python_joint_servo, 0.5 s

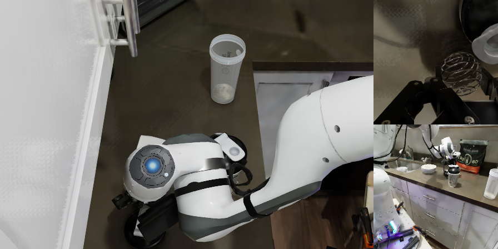R joints 2 25 5 -105 -33 140 67, 698 41 25, 26 -28 -93, 58 81 -8, 51. Camera 448 437 906, 19 -56 -80, -95 -32 0
arm.servo_j([0.043, 0.440, 0.095, -1.833, -0.570, 2.442, 1.162])
arm.gripper.move(0.051)

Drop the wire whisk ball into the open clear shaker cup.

arm.servo_j([0.040, 0.413, 0.099, -1.846, -0.558, 2.433, 1.149])
arm.gripper.move(0.011)
